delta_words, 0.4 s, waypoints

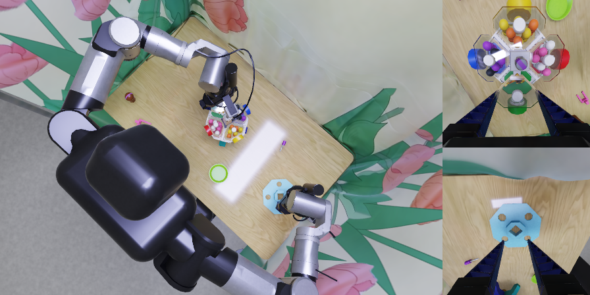R 257 1167 -55, 0 100 1, -67 0 -75, 53. L -3 1086 313, 7 99 -14, -86 -1 -50, 82. Camera 1235, 0 99 13, 100 0 0

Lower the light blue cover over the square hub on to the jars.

R tipaway 0 open 1 L left 1 down 4 near 1 tipaway 0 close 40
